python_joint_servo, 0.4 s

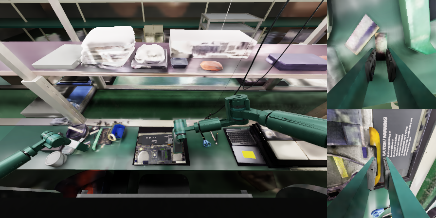R joints -35 93 -7 -65 40 72 4, 380 -80 44, 30 2 -95, 95 4 30, 13. L joints 92 51 -75 -89 -37 70 -10, 346 593 18, 13 -3 -99, -28 -96 -1, 18. Torso joints 14. Base. Camera 60 1 821, 64 0 -77, 0 -100 0
right.servo_j([-0.612, 1.624, -0.124, -1.142, 0.704, 1.249, 0.078])
right.gripper.move(0.013)
left.servo_j([1.605, 0.895, -1.313, -1.547, -0.641, 1.222, -0.182])
left.gripper.move(0.018)
torso.move(0.014)
base.move(0.000, 0.000, 0.000)

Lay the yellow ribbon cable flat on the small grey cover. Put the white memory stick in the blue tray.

right.servo_j([-0.621, 1.619, -0.099, -1.142, 0.691, 1.255, 0.063])
left.gripper.move(0.007)
